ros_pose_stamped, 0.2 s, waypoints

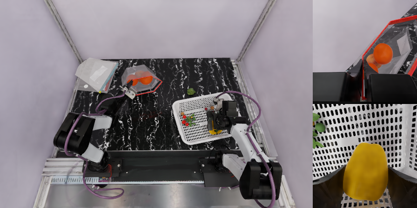R 207 -303 64, 49 5 -87, 9 -100 0, 72. L 397 157 216, 83 -54 16, -36 -73 -59, 1. Camera -176 13 948, 51 1 -86, 0 -100 -1
right_pose: {position: {x: 0.2065, y: -0.3030, z: 0.0642}, orientation: {x: -0.966, y: -0.042, z: -0.255, w: 0.013}}
right_gripper: {position: 0.0722}
left_pose: {position: {x: 0.3967, y: 0.1568, z: 0.2161}, orientation: {x: -0.534, y: 0.369, z: -0.761, w: 0.023}}
left_gripper: {position: 0.0013}

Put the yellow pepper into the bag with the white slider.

right_pose: {position: {x: 0.2051, y: -0.2790, z: 0.1662}, orientation: {x: -0.923, y: -0.081, z: -0.373, w: 0.057}}
right_gripper: {position: 0.0670}
left_pose: {position: {x: 0.3963, y: 0.1561, z: 0.2158}, orientation: {x: -0.532, y: 0.371, z: -0.761, w: 0.027}}
left_gripper: {position: 0.0000}
